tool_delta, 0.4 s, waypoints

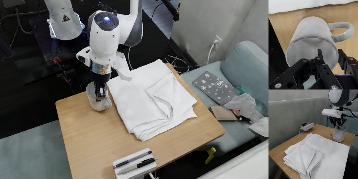R -152 604 436, -22 97 -5, 25 1 -97, 33. Camera 717, 0 79 61, 100 0 0

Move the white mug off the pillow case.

R502513507498499501501
